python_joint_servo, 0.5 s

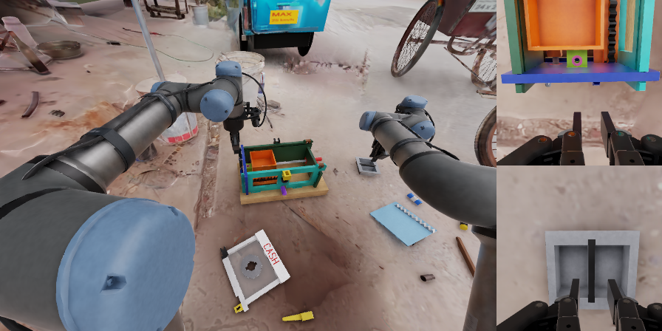R joints -101 -138 -56 -76 90 86, 757 -589 88, 0 0 -100, -99 14 0, 28. L joints -97 -111 -75 -85 90 73, 617 98 256, -1 0 -100, -99 -17 1, 20. Camera 94 4 750, 66 6 -75, 6 -100 -3
right.servo_j([-1.763, -2.412, -0.972, -1.325, 1.571, 1.500])
right.gripper.move(0.028)
left.servo_j([-1.688, -1.938, -1.305, -1.481, 1.573, 1.266])
left.gripper.move(0.020)

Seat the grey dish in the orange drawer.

right.servo_j([-1.764, -2.461, -1.031, -1.222, 1.579, 1.490])
left.gripper.move(0.019)
